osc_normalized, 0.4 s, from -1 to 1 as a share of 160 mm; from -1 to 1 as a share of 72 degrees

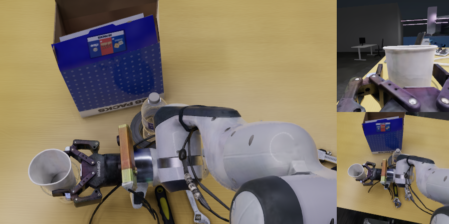R 424 415 135, -19 97 14, 98 20 -3, 88. Camera 90 139 1001, 50 3 -86, 6 -100 0

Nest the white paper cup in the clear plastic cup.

[0.073, -0.390, 0.055, -0.063, -0.028, 0.005, -1.00]
